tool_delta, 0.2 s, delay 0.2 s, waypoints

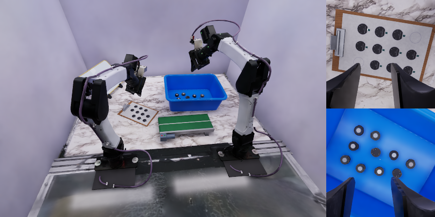R 198 454 850, -35 74 57, 85 0 52, 47. L -150 548 722, 15 78 60, 95 6 -31, 40. Camera 710, 0 68 73, 100 0 0

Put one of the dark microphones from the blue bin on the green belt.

R484488538499505503499 L497495513489487526501
